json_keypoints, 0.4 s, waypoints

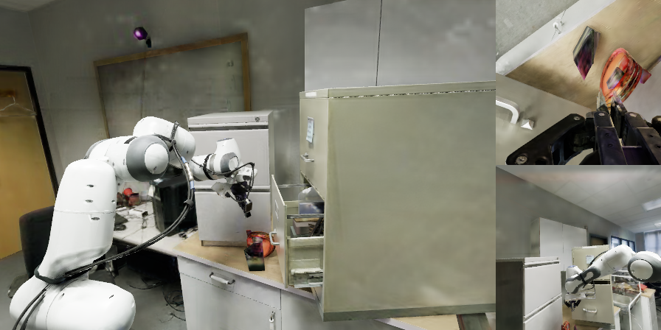R 700 40 269, 19 -13 -97, 53 85 -1, 11. Camera -177 -554 752, 81 53 -24, 54 -84 -5
{"arm": {"points": [677.2, 55.5, 386.0, 692.1, 26.6, 269.4, 708.4, 53.1, 269.1]}}

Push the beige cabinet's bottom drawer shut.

{"arm": {"points": [657.7, 36.8, 446.9, 695.1, -1.4, 338.4, 701.3, 28.0, 334.4]}}
